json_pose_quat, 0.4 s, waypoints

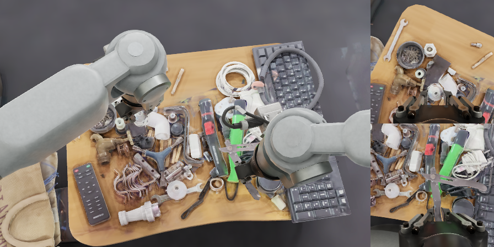R 361 -105 99, 12 12 -99, 20 -97 -10, 14. L 516 97 105, 13 6 -99, 43 -90 0, 28. Camera 127 47 1009, 37 -5 -93, -12 -99 0
{"right": {"position": [0.361, -0.105, 0.099], "rotation": [0.055, -0.992, -0.098, -0.064], "gripper": 0.014}, "left": {"position": [0.516, 0.097, 0.105], "rotation": [0.017, -0.973, -0.219, -0.068], "gripper": 0.028}}

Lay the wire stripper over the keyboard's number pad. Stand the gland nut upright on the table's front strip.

{"right": {"position": [0.307, -0.212, 0.095], "rotation": [0.045, -0.994, 0.081, -0.063], "gripper": 0.000}, "left": {"position": [0.375, 0.014, 0.104], "rotation": [0.017, -0.974, -0.215, -0.069], "gripper": 0.000}}
